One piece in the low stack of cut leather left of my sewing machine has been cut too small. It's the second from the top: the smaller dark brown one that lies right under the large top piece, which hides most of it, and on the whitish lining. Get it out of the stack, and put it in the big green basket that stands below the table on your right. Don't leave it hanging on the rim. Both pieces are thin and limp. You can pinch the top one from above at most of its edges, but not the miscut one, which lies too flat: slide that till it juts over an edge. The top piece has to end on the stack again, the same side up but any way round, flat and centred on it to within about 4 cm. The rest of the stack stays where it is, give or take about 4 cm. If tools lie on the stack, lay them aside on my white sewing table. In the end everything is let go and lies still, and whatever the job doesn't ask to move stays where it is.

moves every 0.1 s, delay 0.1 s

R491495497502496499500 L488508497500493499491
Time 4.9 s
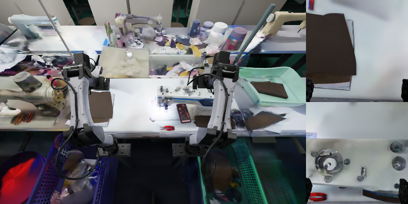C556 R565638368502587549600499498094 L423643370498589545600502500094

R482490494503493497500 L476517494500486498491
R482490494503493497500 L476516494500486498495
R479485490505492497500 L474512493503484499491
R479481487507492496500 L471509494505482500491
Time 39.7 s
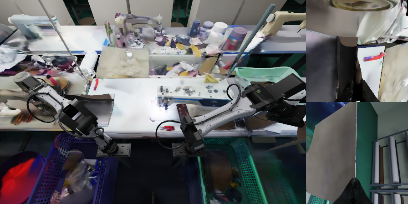C556 R634612295582540459509420440001 L357663372481579558497441580008

R507537473509522503500
R506532475507519503500
R506535475508521501500
R506538475509522498500
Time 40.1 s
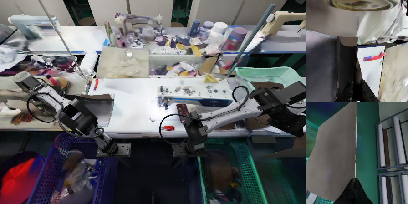C556 R637620289573546449500425433001 L357663372481579558497441580008

R504532477507519497500
R506535477507521495500
R507535477508523493500
R505530479507520494500
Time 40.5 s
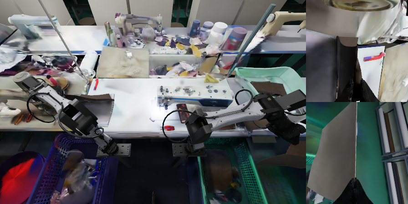C556 R638630284564549441488431429001 L357663372481579558497441580008

R505535479507521494500
R504538479507523493500
R502534481506521494500
R502538481506522494500
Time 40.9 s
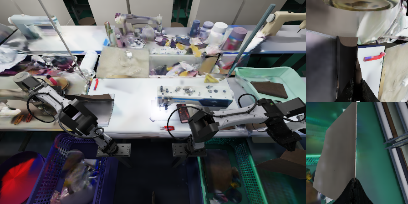C556 R641640280556551435472437427001 L357663372481579558497441580008

R501540480507523493500
R500536481506521494500
R499540481506522495500
R499542481506523495500
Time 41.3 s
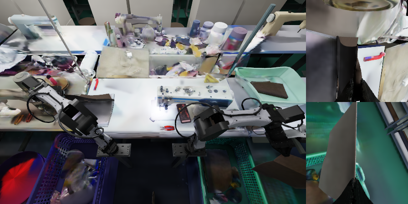C556 R643651277547554430457445429001 L357663372481579558497441580008

R497538482505521495500
R496542482505522496500 L497504492497501500492
R496543482506524495500 L495509484494502500492
R495539482504522496500 L494510482494502500492
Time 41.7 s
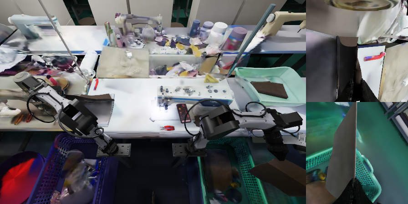C556 R645662274537558427442453433001 L358663372481580557497441581008

R494543482505522497500 L492512478492502500492
R493543482505522496500 L490514476491502500492
R493541483504521497500 L491515478491502500492
R492546485505521498500 L490515478491501500492
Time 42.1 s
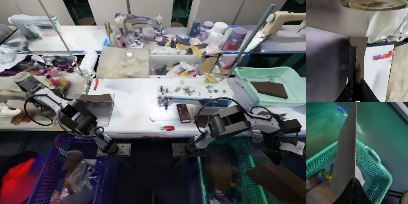C556 R647673271527561426428461442001 L357666366483583553499446584008

R492548487505520498500 L490515478490502501492
R492547488506520498500 L489515478490501501492
R492550489506517496500 L489517478490501501492
R492552490506514494500 L490517479490501501492
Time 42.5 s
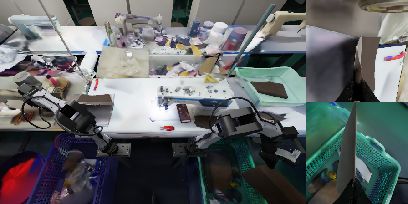C556 R648685268517564425418467454001 L355670361484586548500452588008

R492555491505512492500 L491519480490501501492
R493546493504509495500 L493517483491501500492
R495547494504509494500 L494521483490500500492
R496547494505509493500 L494524482489500499492
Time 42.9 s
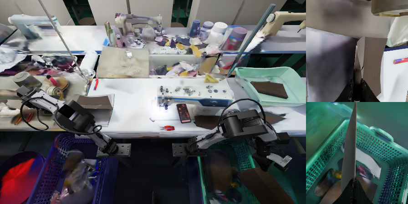C556 R648698267516566426411477460001 L354672357483589543502457590008

R494554494505509493500 L494527480488500499492
R491547494504508496500 L494524482490499499492
R490547495504508495500 L495524482490499499492
R491548495505509494500 L494525483490500500492
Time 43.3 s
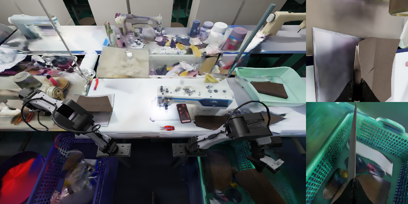C556 R649710267518567428407487465001 L353677354484592537503463593008

R489554495505509493500 L493527483489500500492
R487547495505508496500 L492524485490500500492
R483546495504506497500 L491523486491499501492
R481545495503505497500 L490523486491499502492
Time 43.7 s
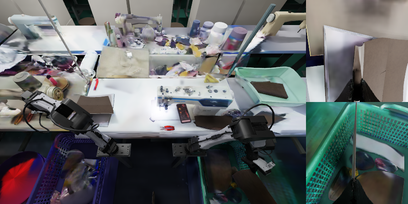C556 R649723267520568429405496470001 L354682351486594530503470595008

R477552495503504498500 L490526485490500502492
R477546495502504500500 L490522487491500502492
R472550497503503502500 L490523488491500502492
R471548496503503501500 L490523488491500502492
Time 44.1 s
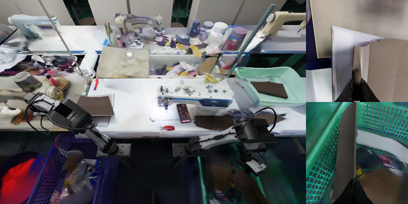C556 R647734266522567429404502472001 L353687349486596524504476597008

R470549496503502500500 L490526488490500502492
R472541496503502500500 L491523490491499502492
R473540496503502500500 L491523490491499503492
R474541496502502498500 L490523490491499503492
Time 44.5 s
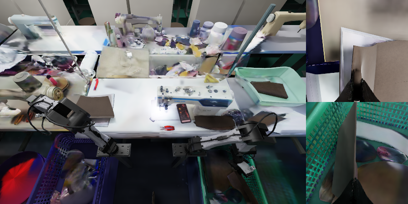C556 R641746266524568431404505472001 L353692346487597518503482598008

R471547496502502499500 L491526491491499503492
R470540497502502501500 L491523493492500503492
R472538497502502500500 L492523495492500503492
R474538497502502498500 L492524496492500503492
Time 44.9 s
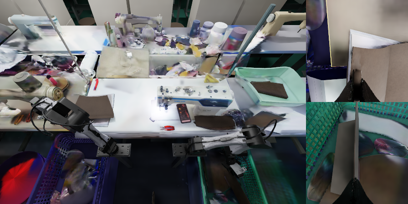C556 R636757266526568431404507472001 L352698344486598513503487599008

R470544497502502498500 L493526496491500502492
R470538497503503500500 L494524495492500502492
R469537498504502502500 L494521495492499502492
R462540498504502508500 L495519495493499502492
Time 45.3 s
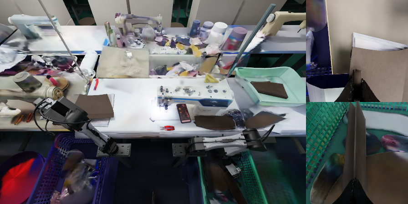C556 R636764266534563431406521472001 L352703344486599508504493600008

R457543498504501511500 L495518496493499502492
R450544497503501516500 L496518495494499502492
R444542496502502520500 L496516495494499502492
R452534497502501517500 L496514495495499502492
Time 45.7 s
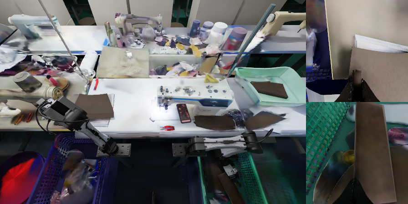C556 R635771266537563432407526473001 L351706344485599505505496600008

R467523498502501512500 L496513496495498501492
R473520498502500509500 L496513496495498501492
R475519498501501508500 L496513495495498501492
R475519498501501508500 L496512496495498501492
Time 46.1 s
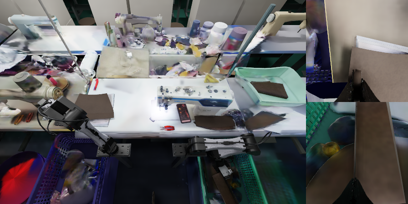C556 R629777266533566432406520474001 L351708344485599503505498600009

R478516498501501507500 L497511495495498501492
R480513498501501506500 L497510495495498501492
R481511498501501506500 L497509496496498501492
R481510498501501507500 L497509496496498501492
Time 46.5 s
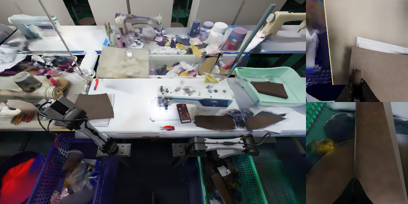C556 R628779266533566432406520474001 L351709344485599502505499600009

R481510498501501507500 L497509496496498501492
R481510498501501507500 L498507496497498501492
R482509498501500507500 L498504496
R487507499501500505500 L499501497
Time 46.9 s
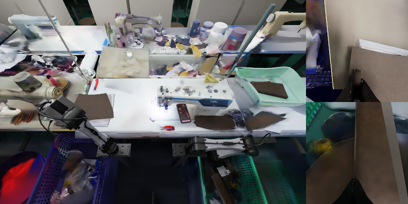C556 R627780266532566432405520474001 L351711343484599500505501600008

R488506500501500505500
R489505500501500505500
R491504501501500505500
R492504501501500504500
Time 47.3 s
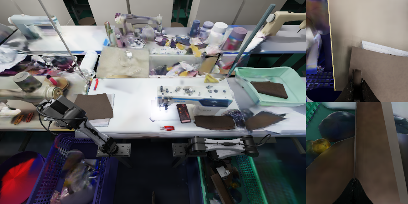C556 R626780265531567432405519475001 L350711343484599499504502600008

R492503501500500504500
R492503501500500504500
R492503501500500503500
R493503501500500503500
R493503501500500503500
R493503501500500503500
R493503501500500503500
R493503501500500503500
R494502501500500503500
R494502501
R494502501
R494502500
R494502500
R494502501
R494502500
R495502500
R496502500
R497502501
R497502501
R497502501
R498502501
R498502501
R498502501
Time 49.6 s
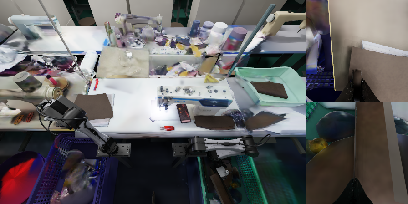C556 R625780265530567432405517475001 L350711343484599499504502600008

R498502501
R498501501
R498501500
R498501500
R499501501
R499501500
R499501500501499501528 L500500501500500500520
R499501500501499501528 L500500501500500500520
R506498500500500497518 L499499500500500500515
R535486496498500485500 L499499500
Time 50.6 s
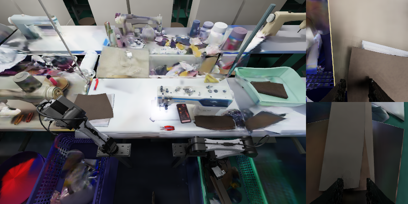C556 R613785267518573434403501474028 L350711343484599499504502600027

R550481494497500479500
R548481494497500480500
R543462499497501481500 L499484501
R536444505497501483500 L500468500
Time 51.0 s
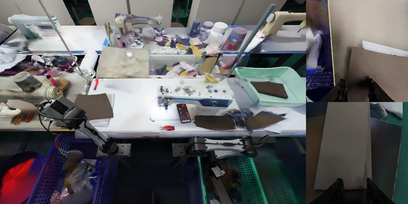C556 R615785266519573434403502474028 L351711343484599499504502600027

R526431510498501486500 L503453499
R512431512498501490500 L505442498
R502436510498502494500 L511438494
R498439506497502497500 L517441491
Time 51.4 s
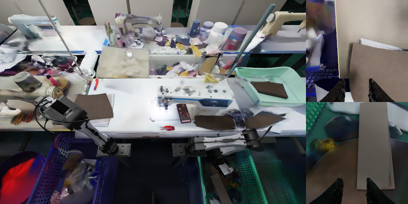C556 R624765269528571435405514473028 L350701343483598499504502600027

R498439501497503497500 L522445489
R499438499497502498500 L525446488
R498439498497502499500 L526446488
R496440498496502500500 L526445488
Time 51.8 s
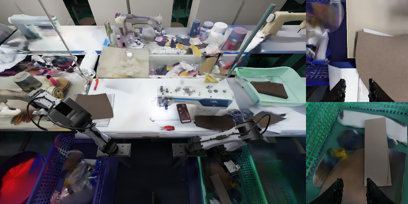C556 R625745270530570435405516474028 L354685340482598499504502600027

R493462498496502502500 L521460491
R491482498496502503500 L517476494
R489499498497501504500 L513489496
R493501499497501501500 L509492499
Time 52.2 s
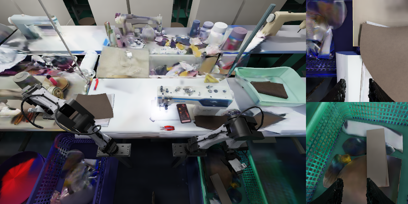C556 R624732270529570435405515474028 L358675338482598499504502600027

R499498499497501498500 L506492500
R500498499497501497500 L505491501
R501497499497501497500 L503491501
R502498499498501497500 L502492501
